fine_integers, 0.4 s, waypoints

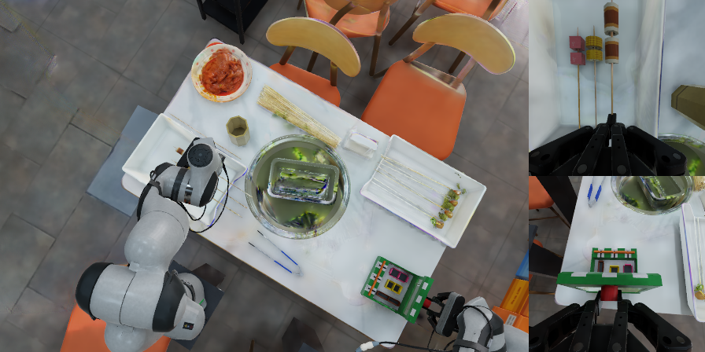R 419 -423 187, -3 42 -91, 100 9 1, 27. L 429 408 92, 0 2 -100, 100 -3 0, 2. Camera 352 144 1475, 12 8 -99, 52 -85 0
41935,-42334,18682,-18860,-20611,-4279,2746,42905,40783,9198,-22361,-21795,-248,233

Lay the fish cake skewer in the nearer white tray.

42126,-41886,18483,-18996,-20497,-4290,2572,42655,40734,5858,-22437,-21896,-50,0
